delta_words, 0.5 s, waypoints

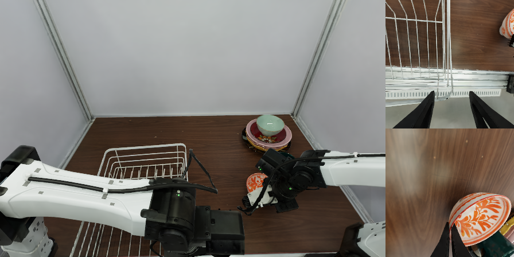R 250 601 355, -5 96 26, -19 -26 95, 3. L -5 504 197, 9 95 31, 99 -13 9, 58. Camera 657, -1 63 77, 100 1 0

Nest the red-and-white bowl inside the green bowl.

R right 1 up 40 away 12 tipnear 1 cw 1 tipright 1 close 3 L right 0 tipaway 0 close 1
